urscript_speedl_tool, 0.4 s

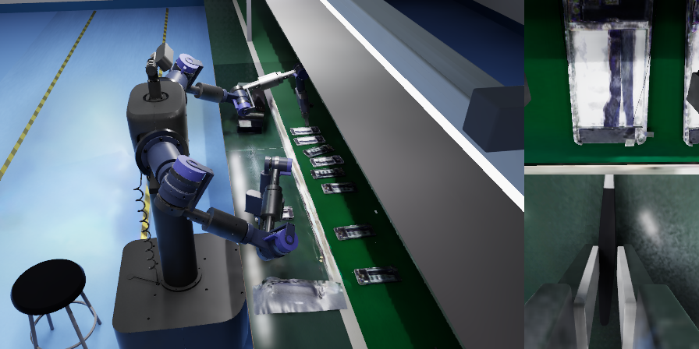R 2 1262 1432, -6 99 -13, 91 0 -42, 10. L 241 1213 2324, 16 99 3, 13 0 -99, 90. Camera 1289, 0 56 83, 100 0 0

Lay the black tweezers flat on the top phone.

speedl(in_tool([-0.006, 0.001, -0.043, 0.00, 0.01, 0.00]), a=5) # right
rq_move(251) # right
speedl(in_tool([0.000, 0.000, 0.000, 0.00, 0.00, 0.00]), a=5) # left
rq_move(1) # left
